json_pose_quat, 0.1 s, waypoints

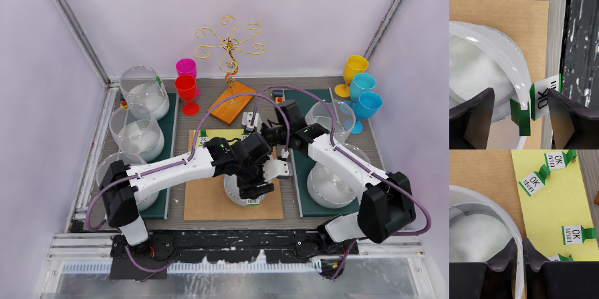R 281 -53 174, 19 82 -55, 98 -17 8, 7. L 143 -68 161, -3 -53 -85, -100 -2 5, 55. Camera -169 8 955, 49 2 -87, -1 -100 -2
{"right": {"position": [0.281, -0.053, 0.174], "rotation": [0.278, -0.659, -0.582, -0.387], "gripper": 0.007}, "left": {"position": [0.143, -0.068, 0.161], "rotation": [0.210, 0.692, -0.667, 0.181], "gripper": 0.055}}

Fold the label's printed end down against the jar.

{"right": {"position": [0.281, -0.054, 0.174], "rotation": [0.276, -0.660, -0.581, -0.387], "gripper": 0.000}, "left": {"position": [0.150, -0.066, 0.152], "rotation": [0.189, 0.701, -0.666, 0.172], "gripper": 0.054}}
